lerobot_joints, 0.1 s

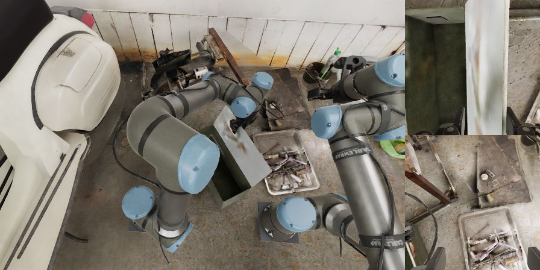R joints -79 -55 -115 -73 88 10, 373 -359 582, 46 3 -89, 1 -100 -3, 88. L joints -122 -107 -100 -73 93 -63, 387 -98 312, -9 14 -99, 49 -85 -16, 46. Camera -161 48 1202, 49 2 -87, 7 -100 1
{"right_j1.pos": -79.4, "right_j2.pos": -55.3, "right_j3.pos": -115.4, "right_j4.pos": -73.3, "right_j5.pos": 87.7, "right_j6.pos": 9.8, "right_grip.pos": 100, "left_j1.pos": -122.2, "left_j2.pos": -107.1, "left_j3.pos": -100.0, "left_j4.pos": -72.8, "left_j5.pos": 93.4, "left_j6.pos": -62.7, "left_grip.pos": 52}

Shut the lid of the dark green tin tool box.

{"right_j1.pos": -81.6, "right_j2.pos": -55.8, "right_j3.pos": -116.8, "right_j4.pos": -72.4, "right_j5.pos": 89.3, "right_j6.pos": 7.5, "right_grip.pos": 93, "left_j1.pos": -121.0, "left_j2.pos": -103.4, "left_j3.pos": -104.1, "left_j4.pos": -70.0, "left_j5.pos": 92.7, "left_j6.pos": -61.4, "left_grip.pos": 51}
